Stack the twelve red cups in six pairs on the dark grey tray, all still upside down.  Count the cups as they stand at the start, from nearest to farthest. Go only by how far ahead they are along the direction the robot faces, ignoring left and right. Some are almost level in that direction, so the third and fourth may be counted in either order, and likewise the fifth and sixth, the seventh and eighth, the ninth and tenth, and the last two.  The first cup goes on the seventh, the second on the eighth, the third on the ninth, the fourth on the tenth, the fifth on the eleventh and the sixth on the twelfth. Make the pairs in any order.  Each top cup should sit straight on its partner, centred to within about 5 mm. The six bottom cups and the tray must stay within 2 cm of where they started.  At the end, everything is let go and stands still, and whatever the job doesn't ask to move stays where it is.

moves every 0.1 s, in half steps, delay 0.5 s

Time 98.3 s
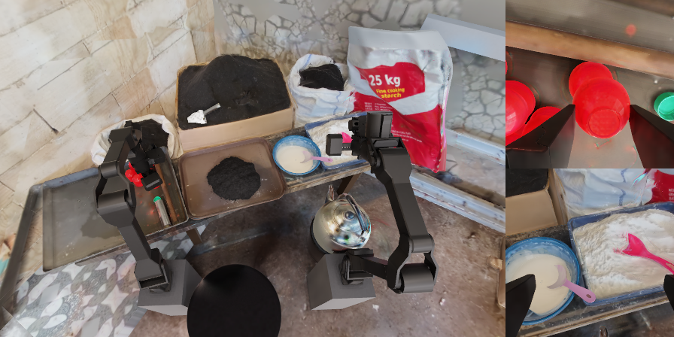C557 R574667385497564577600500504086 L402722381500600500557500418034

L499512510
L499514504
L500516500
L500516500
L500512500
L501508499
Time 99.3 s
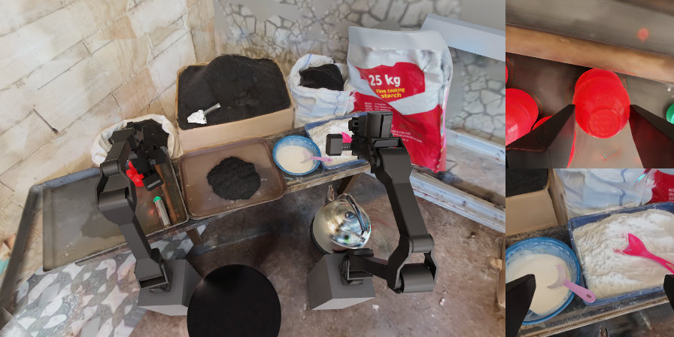C557 R574667385497564577600500504086 L401726383500600500557500418034

L500488500
L500482500
L500478500
L501480496
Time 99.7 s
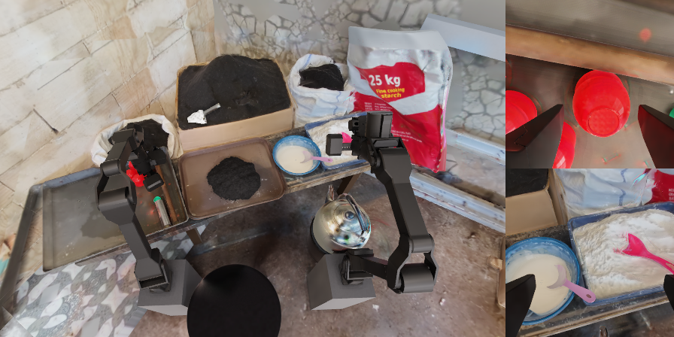C557 R574667385497564577600500504086 L401726383500600500557500418047

L501482493500500500540
L503482489500500500540
L501488493500500500526
L501496496
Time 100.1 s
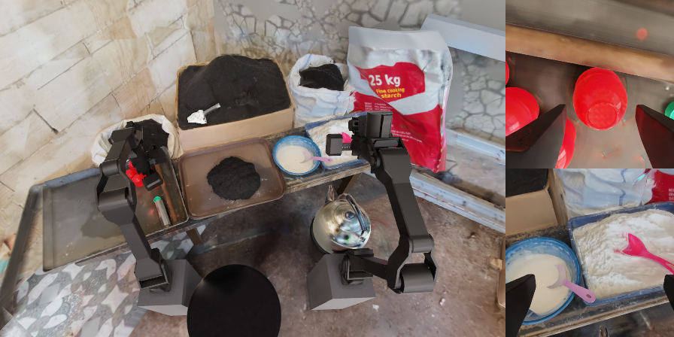C557 R574667385497564577600500504086 L401724383500600500557500418046

hold
hold
hold
hold
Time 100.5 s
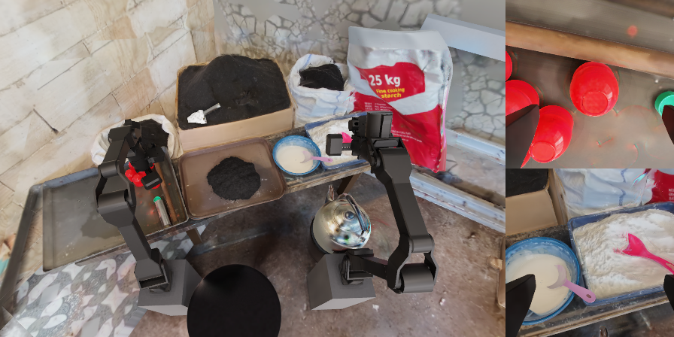C557 R574667385497564577600500504086 L401721382500600500557500418082

L499494501504496501500
L494474506516482504500
L493452507528468506500
L490432507542456506500
L487420504549448505500
L489416500552448499500
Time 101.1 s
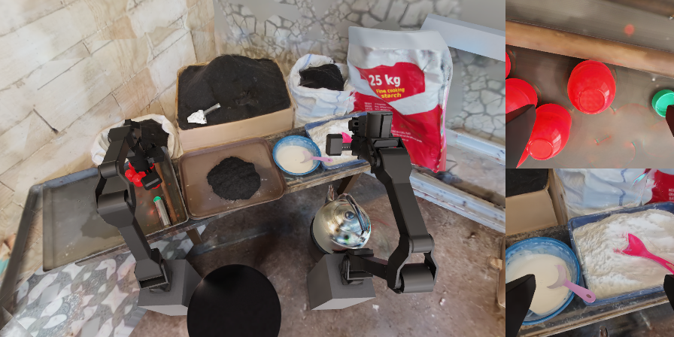C557 R574667385497564577600500504086 L402720381500600500557500418086

L492422494550452496500
L493436493541462493500
L497460494527476496500
L500484497511492497500
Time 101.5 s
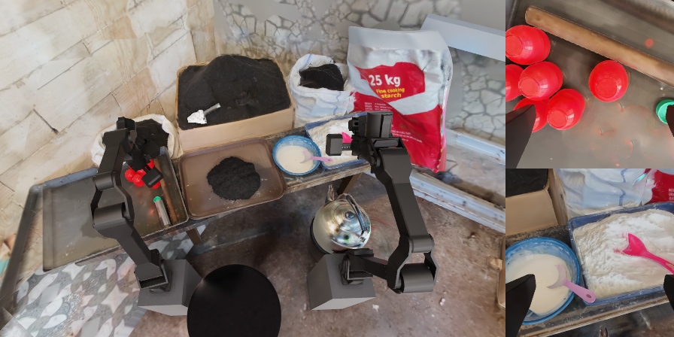C557 R574667385497564577600500504086 L400710383493598521574519436086

hold
hold
hold
hold
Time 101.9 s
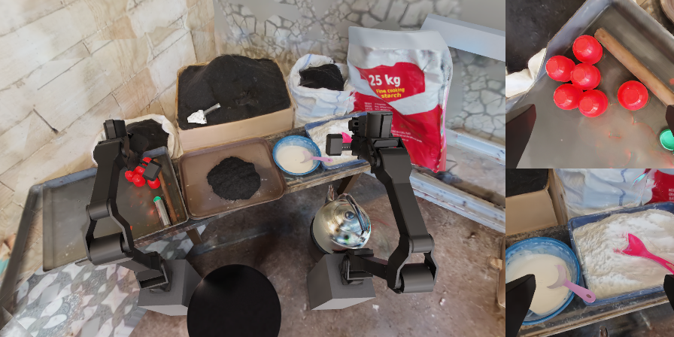C557 R574667385497564577600500504086 L398695382484587546589533470086

hold
hold
hold
hold
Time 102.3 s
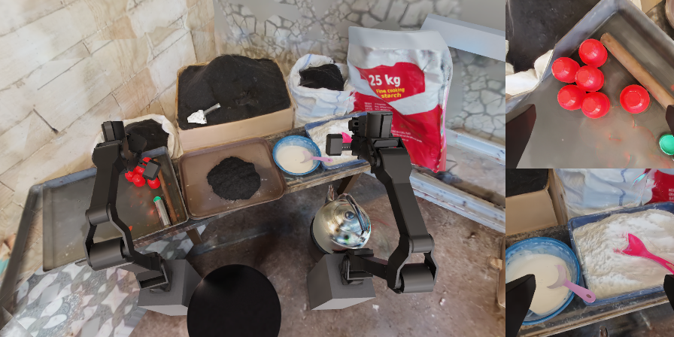C557 R574667385497564577600500504086 L398694382483586549590534473086

hold
hold
hold
hold
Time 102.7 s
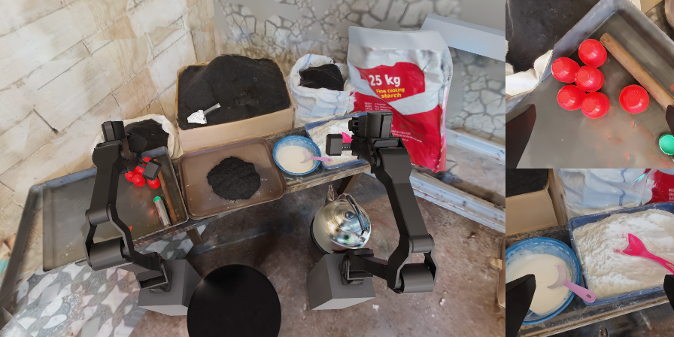C557 R574667385497564577600500504086 L398694382483586549590534472086

hold
hold
hold
hold
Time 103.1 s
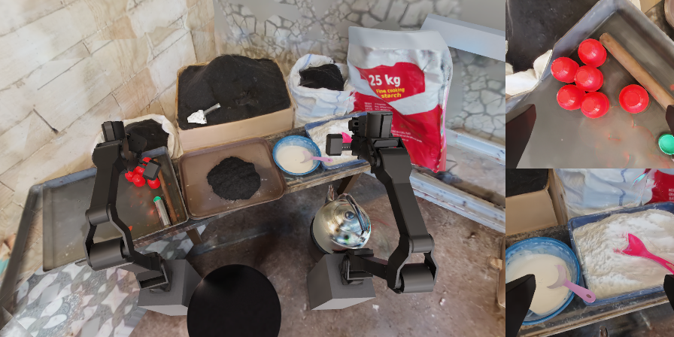C557 R574667385497564577600500504086 L398694382483586549590533472086

done
